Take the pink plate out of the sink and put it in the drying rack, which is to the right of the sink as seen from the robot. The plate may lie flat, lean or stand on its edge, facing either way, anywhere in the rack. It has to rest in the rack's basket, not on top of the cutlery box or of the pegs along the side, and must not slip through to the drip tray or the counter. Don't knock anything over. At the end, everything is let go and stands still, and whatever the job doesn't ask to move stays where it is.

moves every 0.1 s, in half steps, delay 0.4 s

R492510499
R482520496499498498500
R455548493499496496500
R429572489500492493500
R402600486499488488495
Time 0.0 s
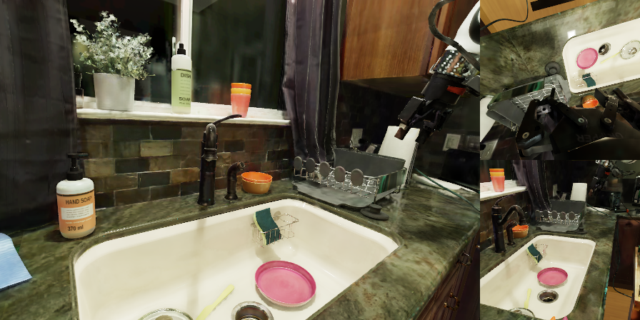C511 R613516405478594526409489460089e665431277

R387620482497484485495
R380630483496482481488
R377634487497480478492
R377634489497478475486
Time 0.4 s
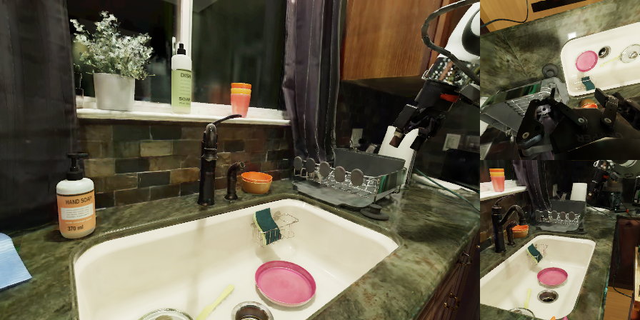C511 R605524402480595524410492457088e662429282

R377634492499474474492
R373632495499474474486
R368632498499472474492
R367634499499474474485
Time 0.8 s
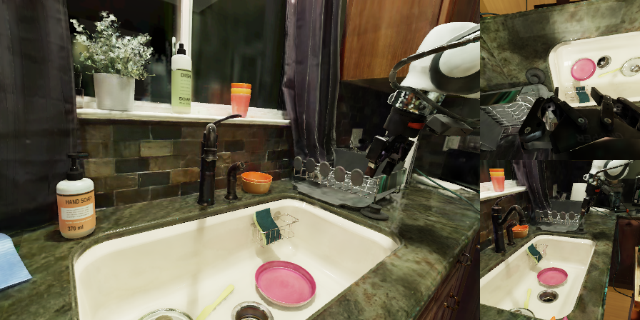C511 R591541397487597521414500449074e654424294

R366636502501474474492
R366638502503476476486
R365640500501478477492
R367644496503480476484
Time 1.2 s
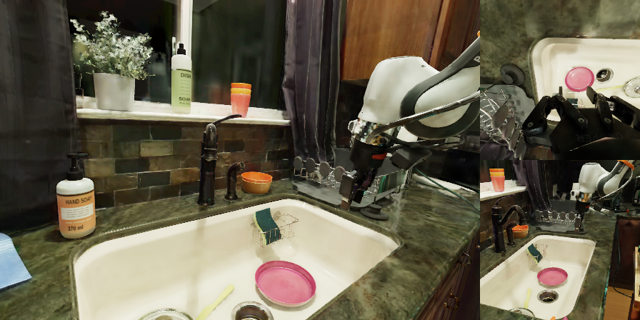C511 R574559393499598520424512436058e637423314

R368644498504482475489
R375644501507486478492
R380644504508490480500
R401632509507494485500
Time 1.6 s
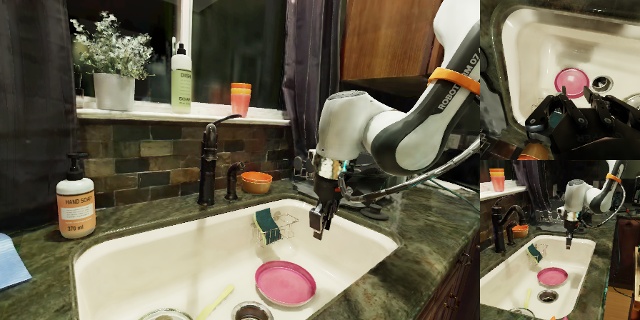C511 R554581389509597521437522425042e617433335

R417620515507498490500
R442590522507500493500
R460564523507500495500
R476532525508500497500
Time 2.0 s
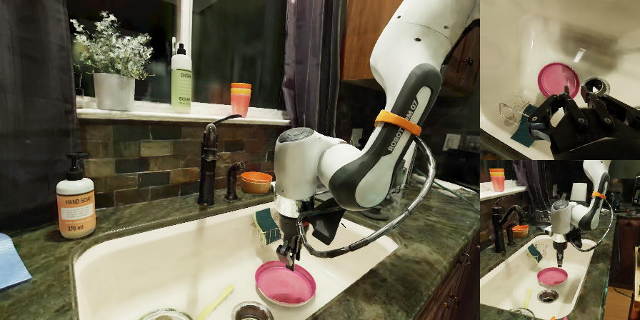C511 R540599385516596522444528422034e600446345

R485510523508500497500
R490498520509500499500
R492492516508500497500
R495492513506500498500
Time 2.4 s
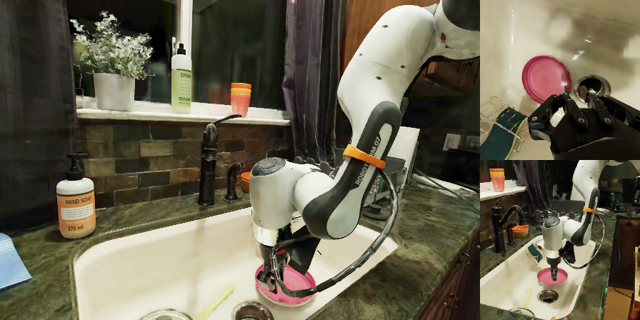C511 R532613384519596522446529421034e590459349

R497494512506500498500
R497496510
R497496507
R500498503
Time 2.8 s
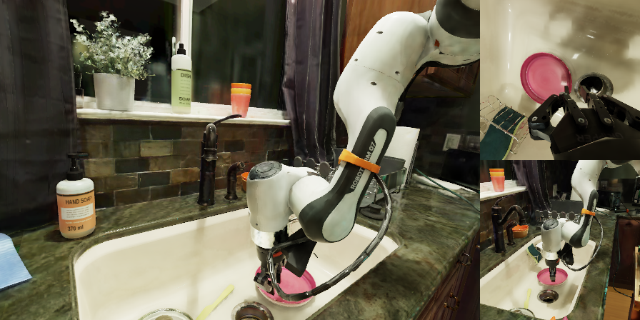C511 R530614386519595523446530421034e588461350

hold
hold
hold
hold
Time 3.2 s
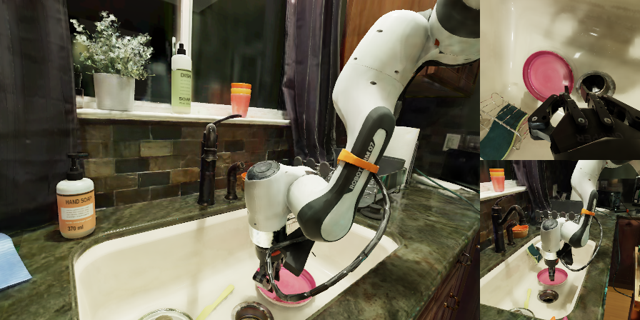C511 R530614387519595526446532422034e588461349

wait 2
R497508500
R493516500
R488536504500500503500
R482554506
R485568510
R488576514499500506500
R490570514497500507500
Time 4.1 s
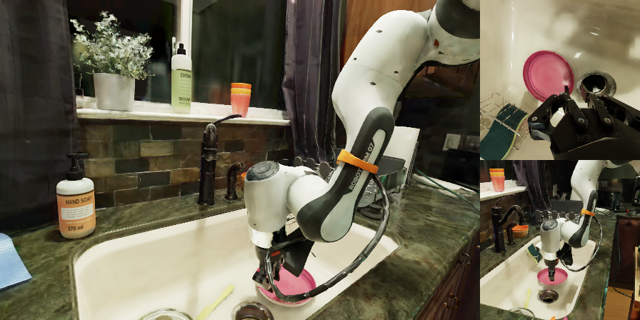C511 R530615387520595526446532422034e587462349

R490560514497500507500
R489544513497500507500
R487530509500500507500
R486518505500500507500
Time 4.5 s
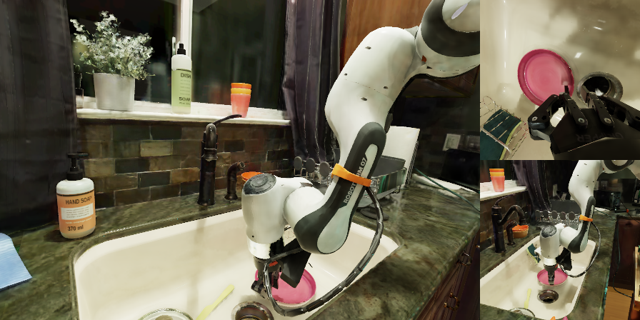C511 R530622388521594526446533422034e584467350

R486510500499498506500
R486506498499498506500
R487504499499498506500
R489506498
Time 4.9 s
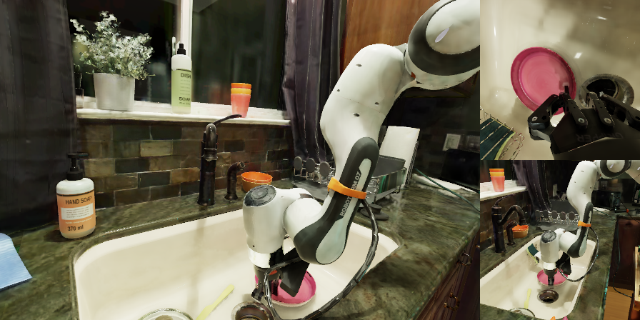C511 R531629391520594526446533423034e583472352

R492506499
R493506497498500504467
R496504498500500503467
R497502500498500501469
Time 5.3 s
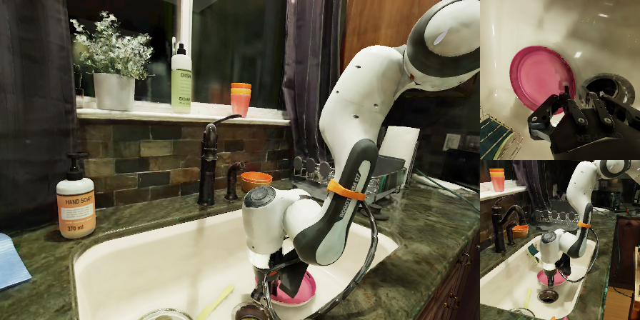C511 R530629390520595526446533423034e582473352

R497500500498500501479
R498500501500500500489
hold
hold
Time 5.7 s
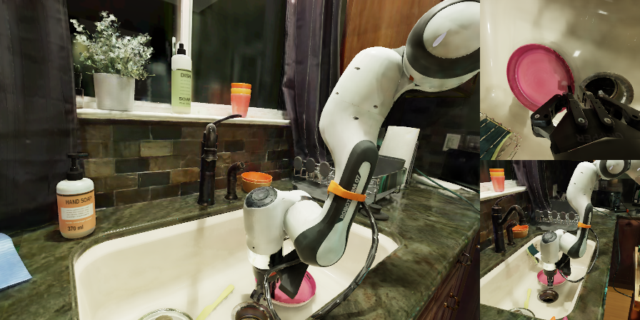C511 R529630390518595526446531422012e582473352

hold
hold
hold
hold
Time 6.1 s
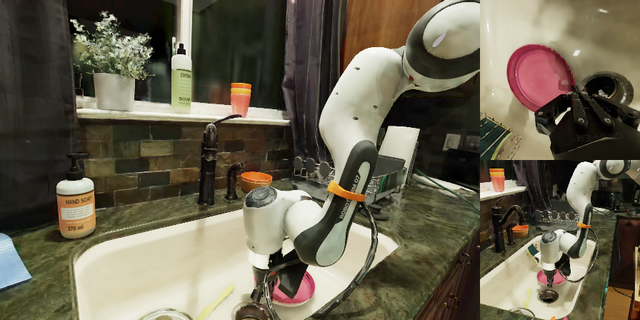C511 R529629390518595526445531422004e583472352

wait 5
R505492494
R512484489
R524456478
R537426469
R550380464
R560338464
R564308469500504500497
R570292474
R576286485498506497497
R577288494498508494497
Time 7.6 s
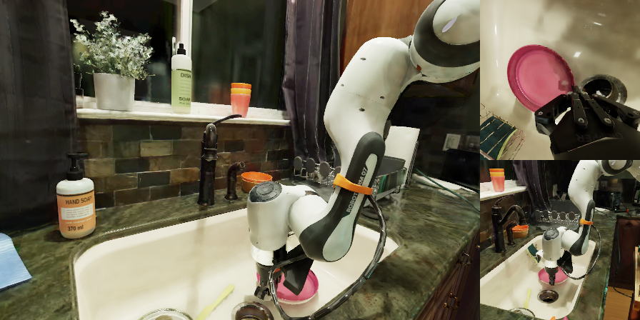C511 R531624388517595526446531422004e585467350

R576294503498508494497
R573300507498510494497
R572308515498510494497
R571312521499510496497
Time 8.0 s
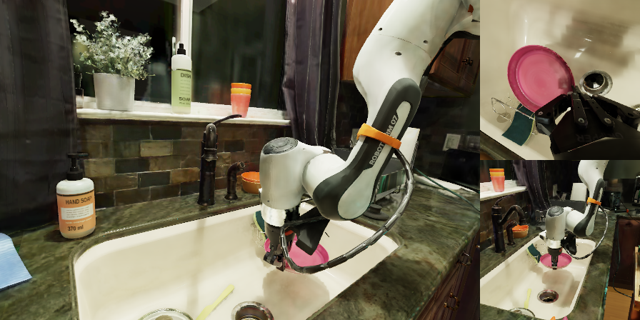C511 R535598388516595526443530424004e597448343

R574320531498510497497
R576326537498510497497
R582336550497512495497
R583344561497512495497
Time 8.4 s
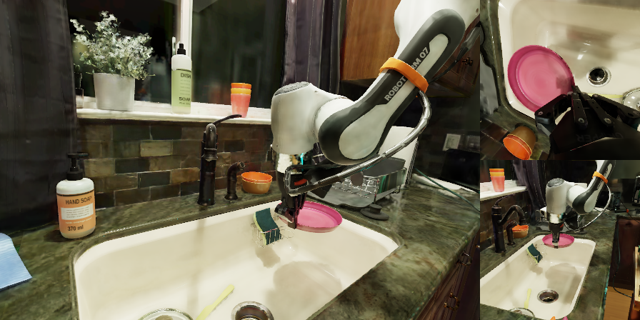C511 R541566393518595525438530428004e613433333

R592364577497512495497
R598380590497512495497
R608406600495512496498
R613426606494512499497
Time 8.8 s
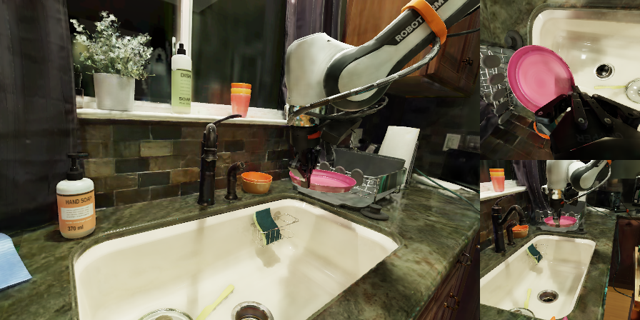C511 R550542402520595524433531432003e624426325

R615450610490510503497
R617464613486510508497
R614482615482508513497
R609494619480506517497
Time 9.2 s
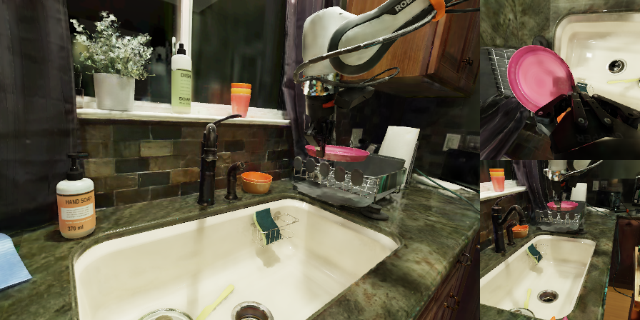C511 R564526419521595523429531437003e630425323

R605510624478504521497
R599520628479502522497
R593530630482500523497
R590536630483498522497
